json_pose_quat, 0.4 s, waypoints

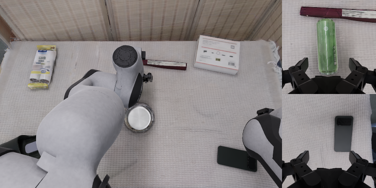R 368 -379 178, 3 -1 -100, -98 21 -3, 85. L 628 34 93, 28 -5 -96, -7 -100 3, 85. Camera 226 -1 861, 40 1 -92, 0 -100 -1
{"right": {"position": [0.368, -0.379, 0.178], "rotation": [0.008, -0.628, 0.778, -0.011], "gripper": 0.085}, "left": {"position": [0.628, 0.034, 0.093], "rotation": [0.020, 0.989, -0.031, 0.140], "gripper": 0.085}}

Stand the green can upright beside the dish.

{"right": {"position": [0.368, -0.378, 0.183], "rotation": [0.000, -0.628, 0.778, 0.000]}, "left": {"position": [0.633, 0.039, 0.084], "rotation": [0.002, 0.992, -0.013, 0.128]}}
